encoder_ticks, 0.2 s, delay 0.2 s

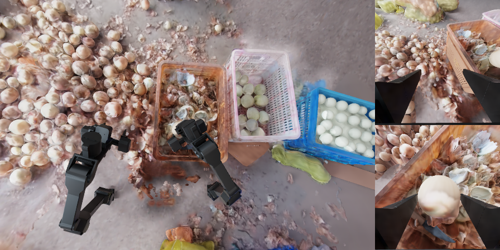R joints 34 93 108 -72 0 0, 322 -90 305, 45 30 -84, 56 -83 1, 85. L joints -18 75 99 -64 0 0, 317 202 380, 73 -24 -64, -30 -95 1, 86. Camera 171 6 1181, 20 -14 -97, -2 -99 14
2431,3110,3276,1232,2050,2046,85,1844,2898,3178,1315,2049,2043,86

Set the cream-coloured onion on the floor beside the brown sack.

2431,3111,3254,1254,2052,2045,86,1844,2898,3178,1315,2049,2043,86
